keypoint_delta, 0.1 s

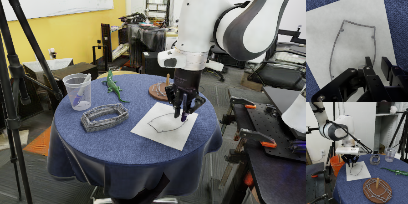R 109 332 474, 0 100 0, 73 0 -68, 23. Camera 378, 3 52 86, 100 -6 0

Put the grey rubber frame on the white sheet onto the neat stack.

R502500500504500497497500503
